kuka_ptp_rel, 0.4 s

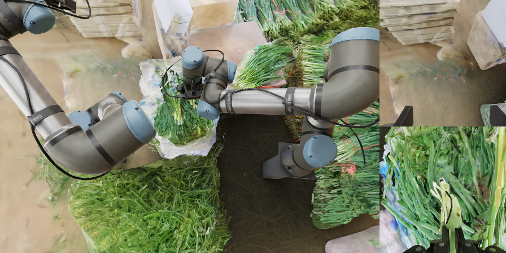R joints -10 -106 -104 -59 88 -110, 233 49 115, 0 0 -100, -17 99 0, 10. L joints -45 -53 -110 -86 73 40, 366 536 430, 47 2 -88, 2 -100 -1, 87. Camera -248 19 1099, 32 2 -95, 10 -99 1

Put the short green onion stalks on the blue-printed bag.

R: PTP_REL {A1 0.02, A2 -1.31, A3 -1.30, A4 2.61, A5 0.00, A6 0.02}
R: GRIP(0.2)
